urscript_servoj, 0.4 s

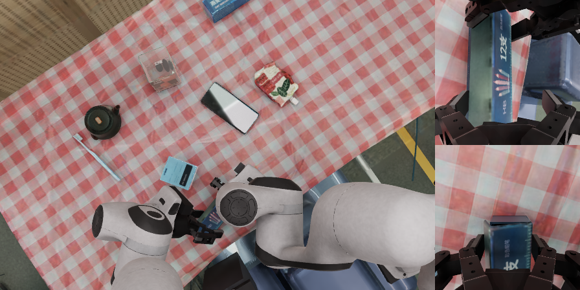R joints 31 15 16 -147 -13 161 84, 291 90 42, 0 0 -100, -94 -34 0, 55. L joints -2 12 8 -153 -39 121 57, 256 177 52, -46 -56 -69, -70 -25 67, 85. Camera 372 87 1096, 6 -3 -100, -51 -86 0
servoj([0.5375, 0.2687, 0.2840, -2.5612, -0.2329, 2.8113, 1.4709]) # right
rq_move(90) # right
servoj([-0.0346, 0.2127, 0.1414, -2.6738, -0.6734, 2.1124, 0.9884]) # left
rq_move(0) # left

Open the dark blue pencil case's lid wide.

servoj([0.5397, 0.2789, 0.2775, -2.5651, -0.2432, 2.8243, 1.4770]) # right
rq_move(21) # right
servoj([-0.0364, 0.2043, 0.1447, -2.6757, -0.6687, 2.1075, 0.9829]) # left
